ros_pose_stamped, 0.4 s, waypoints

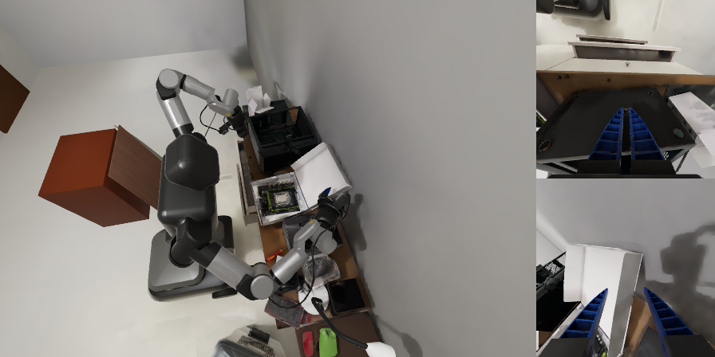R 612 -82 216, 60 70 -39, 63 -72 -31, 66. L 255 411 152, 19 10 -98, -10 99 8, 10. Camera 219 -460 1120, 10 50 -86, 98 -20 0
right_pose: {position: {x: 0.6120, y: -0.0820, z: 0.2156}, orientation: {x: -0.806, y: -0.211, z: -0.457, w: 0.312}}
right_gripper: {position: 0.0659}
left_pose: {position: {x: 0.2545, y: 0.4112, z: 0.1523}, orientation: {x: -0.048, y: 0.993, z: 0.044, w: 0.099}}
left_gripper: {position: 0.0103}

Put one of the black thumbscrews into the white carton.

right_pose: {position: {x: 0.6119, y: -0.0820, z: 0.2154}, orientation: {x: -0.806, y: -0.212, z: -0.456, w: 0.312}}
right_gripper: {position: 0.0661}
left_pose: {position: {x: 0.2957, y: 0.5335, z: 0.2291}, orientation: {x: -0.097, y: 0.986, z: 0.067, w: 0.121}}
left_gripper: {position: 0.0000}
